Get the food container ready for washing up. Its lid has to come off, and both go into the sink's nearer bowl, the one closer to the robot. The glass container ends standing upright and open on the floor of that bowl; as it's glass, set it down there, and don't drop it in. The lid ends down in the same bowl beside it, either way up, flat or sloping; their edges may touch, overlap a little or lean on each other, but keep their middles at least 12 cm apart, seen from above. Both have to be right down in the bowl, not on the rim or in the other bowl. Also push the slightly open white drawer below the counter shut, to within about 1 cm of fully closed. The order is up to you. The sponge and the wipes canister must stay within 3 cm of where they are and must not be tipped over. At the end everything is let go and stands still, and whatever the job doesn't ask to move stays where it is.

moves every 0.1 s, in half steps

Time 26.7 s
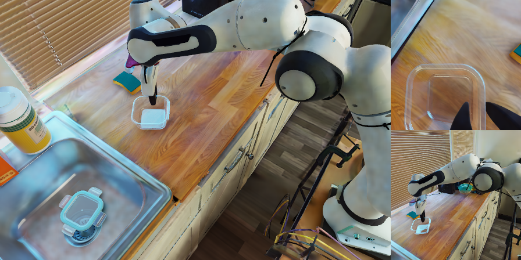C555 R464688413500597477501523597027e561594363

R497504497
R499504497
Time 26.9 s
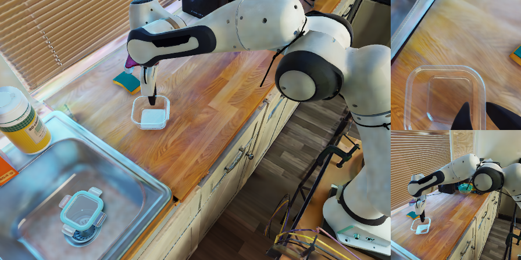C555 R463688413500597478500522597027e561594363

R503502497
R504500500
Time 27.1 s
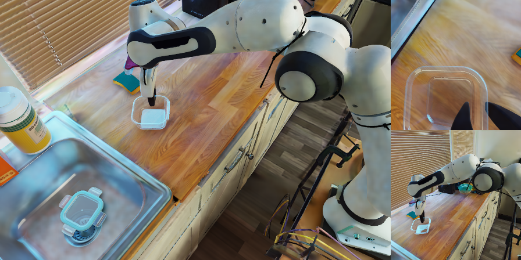C555 R463689412500598478500522598027e560594362

R506498502501500498474
R506496502501500498474
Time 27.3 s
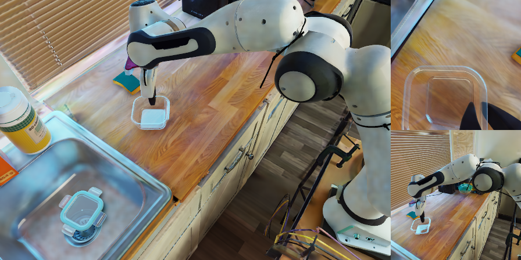C555 R463689412500598478500522598011e560594362

R506494500501500498488
R504494500501500498493
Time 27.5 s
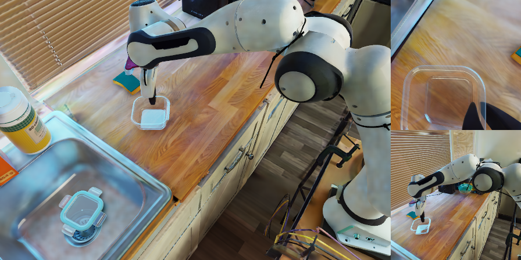C555 R463689413500598478500522598009e560594362

R504494500501500498493
R503496499500500500493
